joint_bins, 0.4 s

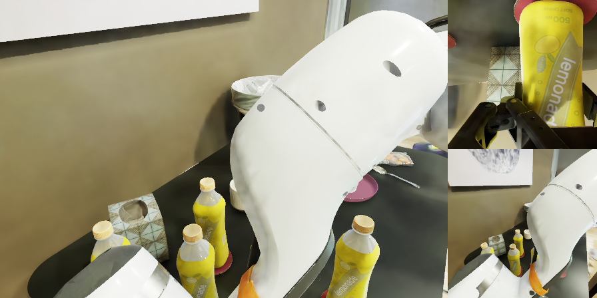R joints 46 69 5 -63 -71 111 123, 635 442 96, 67 -51 -55, 58 81 -4, 60. Camera 219 573 564, 61 -65 -46, -75 -66 -5

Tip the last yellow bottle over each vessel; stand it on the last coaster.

129 128 127 129 128 125 129 254
